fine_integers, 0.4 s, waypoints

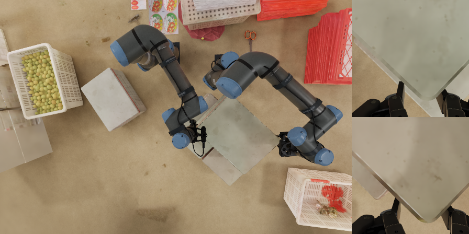R -409 -579 481, -6 22 -97, 97 25 0, 52. L -452 -99 479, 7 -22 -97, -97 -25 -1, 42. Camera -242 -56 1617, -15 8 -99, 21 -97 -11
-40939,-57872,48082,-17997,-23332,-2077,5231,-45200,-9883,47925,23603,-18390,2901,4189

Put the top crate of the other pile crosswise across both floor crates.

-40503,-59136,48214,-18006,-23276,-2149,4364,-44741,-12028,48224,23547,-18230,2958,438
